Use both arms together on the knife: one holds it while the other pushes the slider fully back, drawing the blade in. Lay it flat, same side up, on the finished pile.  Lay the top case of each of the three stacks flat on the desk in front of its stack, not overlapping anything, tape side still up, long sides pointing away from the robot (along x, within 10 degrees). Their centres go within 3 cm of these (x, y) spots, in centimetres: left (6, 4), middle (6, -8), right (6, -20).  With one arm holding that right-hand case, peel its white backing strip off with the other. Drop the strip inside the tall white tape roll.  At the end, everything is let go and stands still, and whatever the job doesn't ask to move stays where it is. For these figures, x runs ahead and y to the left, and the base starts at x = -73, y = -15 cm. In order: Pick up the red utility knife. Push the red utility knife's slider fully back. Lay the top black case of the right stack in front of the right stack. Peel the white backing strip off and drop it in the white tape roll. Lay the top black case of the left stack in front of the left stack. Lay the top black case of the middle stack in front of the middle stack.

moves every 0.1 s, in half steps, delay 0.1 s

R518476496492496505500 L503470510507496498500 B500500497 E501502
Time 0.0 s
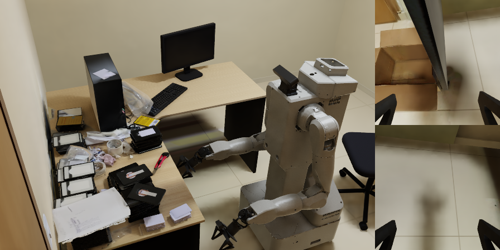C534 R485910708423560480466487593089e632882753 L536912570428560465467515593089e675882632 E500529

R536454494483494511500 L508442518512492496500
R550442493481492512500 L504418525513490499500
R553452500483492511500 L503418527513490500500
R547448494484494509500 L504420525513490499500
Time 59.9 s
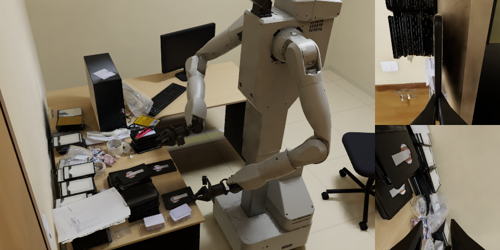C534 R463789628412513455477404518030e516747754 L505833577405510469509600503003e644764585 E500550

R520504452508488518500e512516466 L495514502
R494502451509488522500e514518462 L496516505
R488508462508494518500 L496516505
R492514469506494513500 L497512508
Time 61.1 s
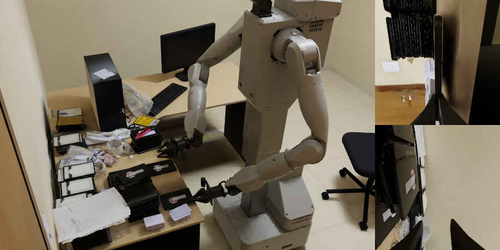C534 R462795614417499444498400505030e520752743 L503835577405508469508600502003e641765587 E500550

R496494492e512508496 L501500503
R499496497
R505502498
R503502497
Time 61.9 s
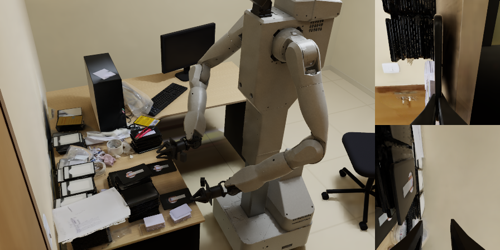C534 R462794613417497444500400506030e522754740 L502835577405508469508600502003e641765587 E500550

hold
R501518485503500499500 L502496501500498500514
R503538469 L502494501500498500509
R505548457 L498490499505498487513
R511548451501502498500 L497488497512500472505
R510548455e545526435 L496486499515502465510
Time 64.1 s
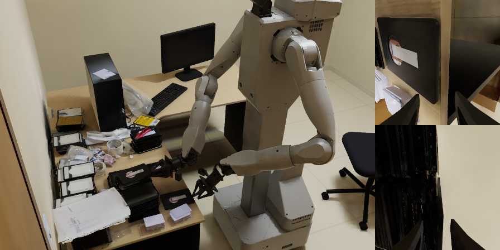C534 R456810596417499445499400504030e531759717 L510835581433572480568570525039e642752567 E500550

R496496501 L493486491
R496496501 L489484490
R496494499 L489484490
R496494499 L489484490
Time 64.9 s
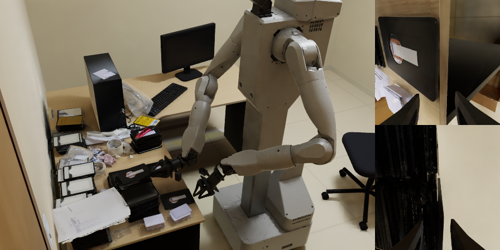C534 R455810596417499445499400504030e531759716 L510835581433571479567570524039e642751566 E500550

L498496499
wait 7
R500496500501500498477 L518486479
R500496500501500498477 L537474458
R497496503500500500488 L546468444
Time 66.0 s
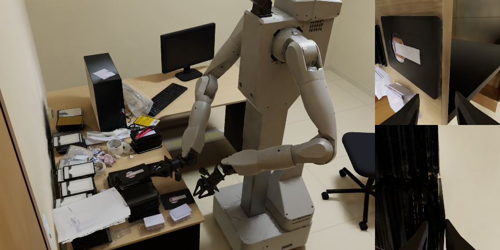C534 R455809595417499444499400504006e531759716 L511832578432570480566571525039e644749564 E500550

R501500503501500498494 L553472443
R502500501500500500494 L553474449
R500498500500500500495 L548472456
R500496500 L546474455
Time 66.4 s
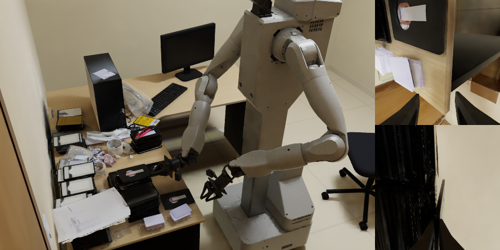C534 R455809595417499444498400504006e531758716 L520827567432570479566571525039e652740557 E500550

R499494502 L540478459
R499494502 L533480467
R499496502 L529486474
R499494502 L522486480
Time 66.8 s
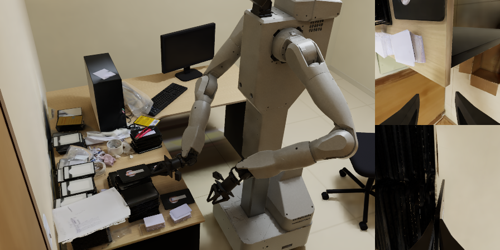C534 R455809595417500444498400504006e531758717 L526823560432571479566571524039e656732553 E500550

R500494500 L515490488
R500488500 L508494496
R500482500e504500508 L501498503
R500478500e502500511 L501498504
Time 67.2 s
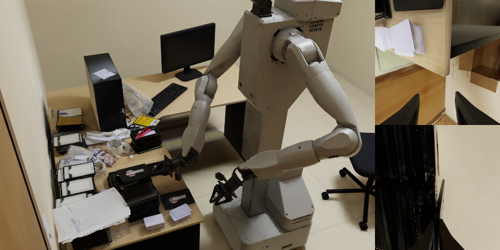C534 R456809595417501444497400503006e531758717 L528822557433571478567571524039e658729551 E500550

R500476500 L501498504
R503482499
R500480500
R500484500
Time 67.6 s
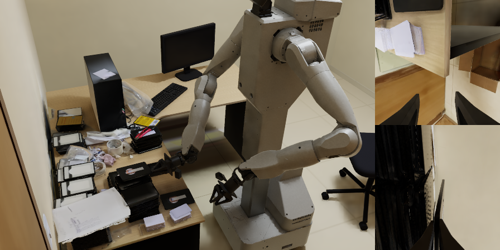C534 R456806596417501445497400503006e530759719 L528822558433571479567571524039e658729551 E500550

R500490500
R498492499
R499492497
R499492497
R499492497
R499492497
R499494497
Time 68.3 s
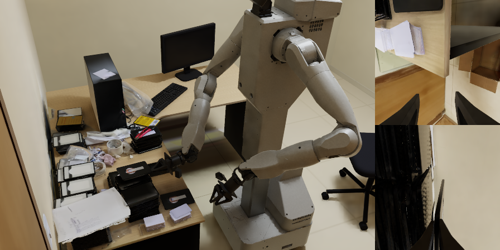C534 R455805596417501444497400503006e530759720 L528822558433571479567571524039e658729551 E500550

R501496498
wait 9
R528498510503504499495
R557498519503506497495
R578500520501506496495
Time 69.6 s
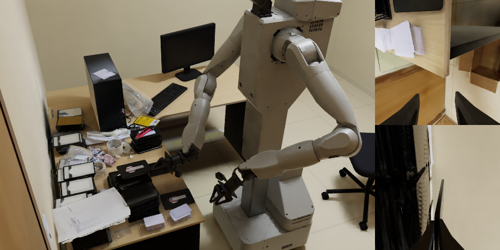C534 R458802597415500447498400503006e531759721 L528822558433571479567571524039e658729551 E500550

R558514517504504495495
R557514519504504495495
R561504520503506497495e537522526
R570496523503508497495e547526528
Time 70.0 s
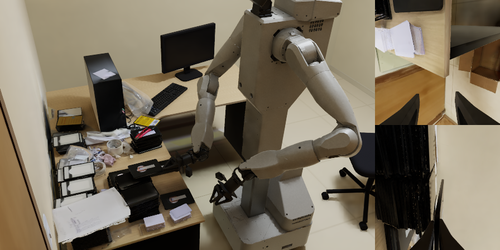C534 R470804600414502450497400500006e536763726 L528822558433571479567571524039e658729551 E500550

R553508517502506494495
R563514514502504494495
R566506518504506495495
R575498523503508497495
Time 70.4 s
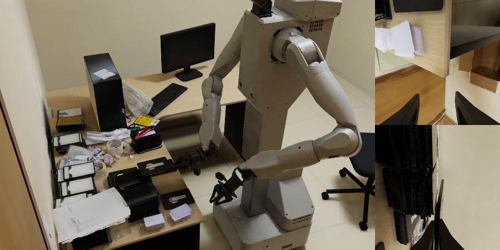C534 R481805604411506455494400498006e544767730 L528822558433571479567571524039e658729551 E500550

R553500513e582532515
R562524523502508494495e615540512
R584540522503508491495
R580534514503504491495e612528502
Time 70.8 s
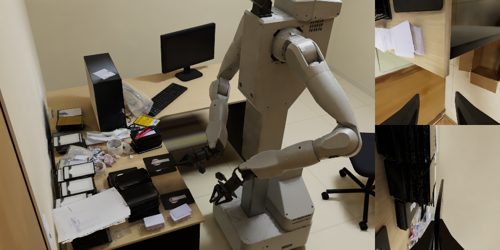C534 R489805608409506458495400497006e557772732 L528822558433571479567571524039e658729551 E500550

R556552505500502494495e594518487
R525570501
R506582500
R497570501
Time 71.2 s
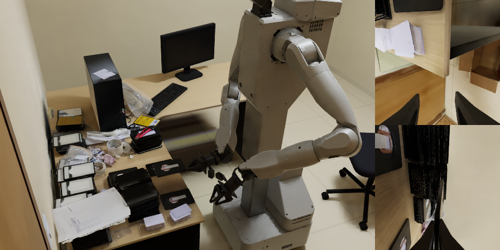C534 R496817608409507459493400497006e572775729 L528822558433571479567571524039e658729551 E500550

R499562497e545500459
R501552496e545498459
R515532495e521498478 Le500496500
R520530492
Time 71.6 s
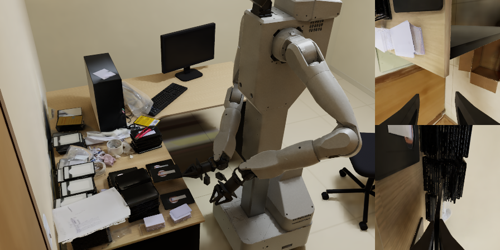C534 R494827609409508460493400497006e576776723 L528822558433571479567571524039e658729551 E500550

R504524495
R494518500e496496488 Le500496500
R496506499
R494504498 L498496499
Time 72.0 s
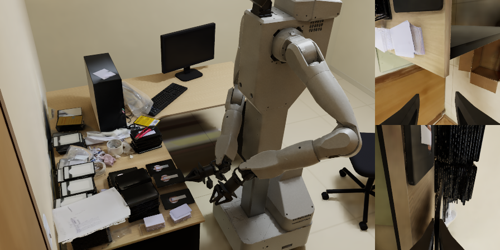C534 R495831609409509460492400497006e577775721 L528822558433571479567571524039e658729551 E500550

R499504497e496496494 Le500496500
R501510498
R501510498
R499506497e496496494 Le500496500
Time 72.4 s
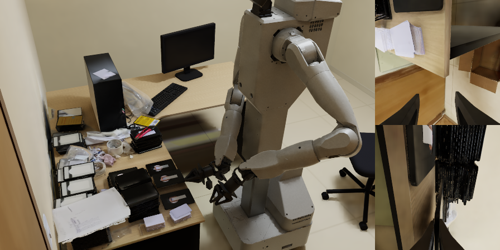C534 R495832609409508459493400497006e576775720 L528822558433571479567571524039e658729551 E500550

R501508496
R497508497
R497510497
R499508497e496496492 Le502498501
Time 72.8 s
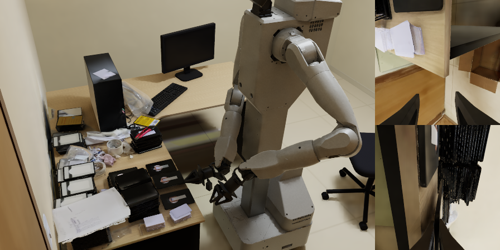C534 R495835608409508459493400497006e575775719 L528822558433571479567571524039e658729551 E500550

R501504498
R496498499
hold
R501498496
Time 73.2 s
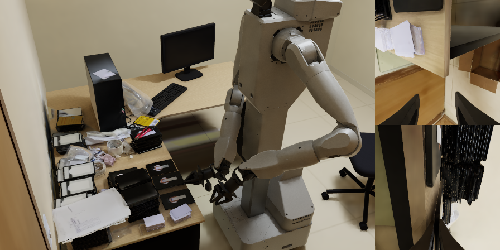C534 R495836608409508460493400497006e575775718 L528822558433571479567571524039e658729551 E500550

hold
R501498496
R501496498
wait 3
R499496502501500498514
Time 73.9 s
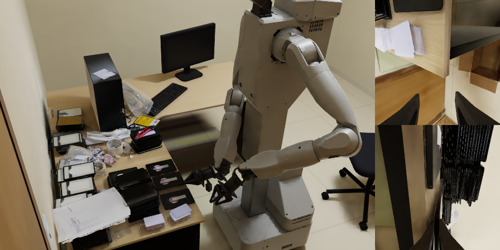C534 R495836608409508459493400497006e575775718 L528822558433571479567571524039e658729551 E500550

R499494502501500498507
R500490500505500485511
R500492500513500471500
R495488502513500464509
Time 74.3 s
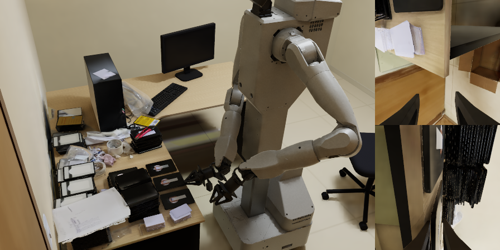C534 R496835607411520460481402493016e574775720 L528822558433571479567571524039e658729551 E500550

R492486505512502466507e482498532
R489486507512502466510e485498522
R494488506512502466507
R501490503513500464510
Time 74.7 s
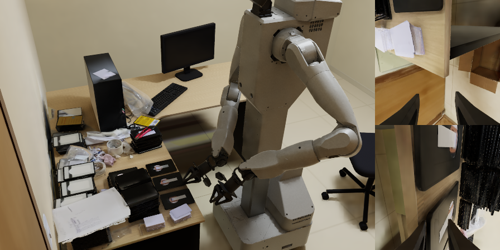C534 R495834607419546463457411484027e568775725 L528822558433571479567571524039e658729551 E500550

R499492504515500465507
R494488506512500466510e477492500
R494488506512502466507e488494493
R521492512508502479505
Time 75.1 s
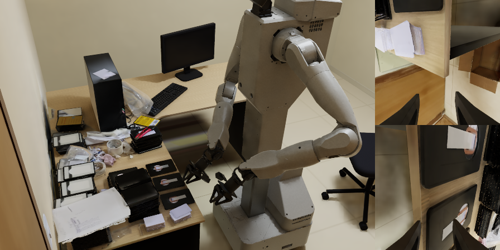C534 R493833609433567469437426476038e563774727 L528822558433571479567571524039e658729551 E500550

R553498511503500492500
R543502509e553510511
R547476523e554510526
R557442538
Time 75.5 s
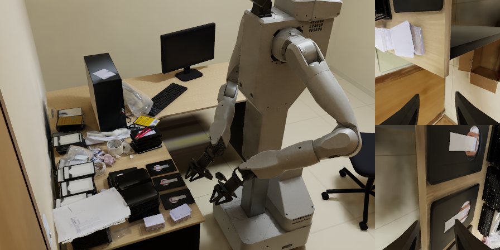C534 R501831611435570471434429475039e566775729 L528822558433571479567571524039e658729551 E500550

R544444520
R511478510e511500517
R496506511e511500504
R499504508
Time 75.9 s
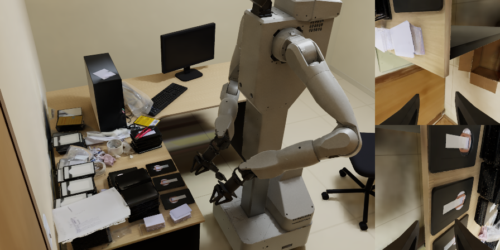C534 R505823613434569470435428476039e570775733 L528822558433571479567571524039e658729551 E500550

R507506505
R508504503
R506502502
hold
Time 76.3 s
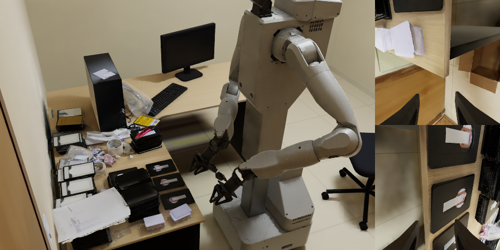C534 R506824613435570470435428476039e570775733 L528822558433571479567571524039e658729551 E500550

hold
hold
hold
hold
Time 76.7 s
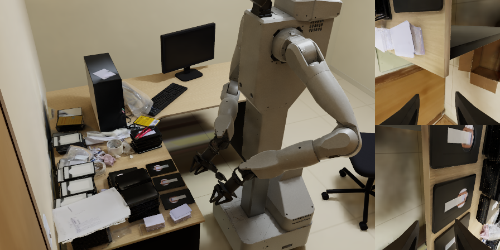C534 R506824613435570470434429476039e570775733 L528822558433571479567571524039e658729551 E500550

hold
hold
hold
hold
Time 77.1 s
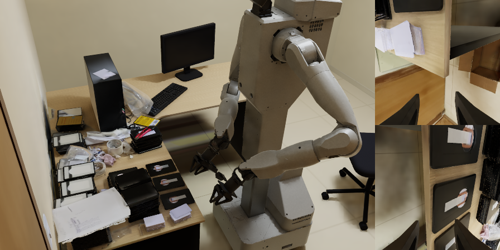C534 R506824613435570470434429476039e570775733 L528822558433571479567571524039e658729551 E500550

hold
hold
hold
hold
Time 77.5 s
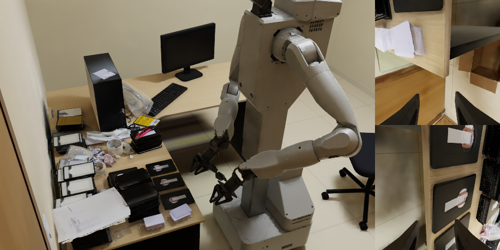C534 R506824613435570470434429476039e570775733 L528822558433571479567571524039e658729551 E500550

hold
hold
hold
hold
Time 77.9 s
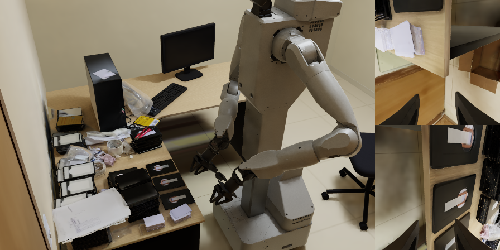C534 R506824613435570470434429476039e570775733 L528822558433571479567571524039e658729551 E500550

done
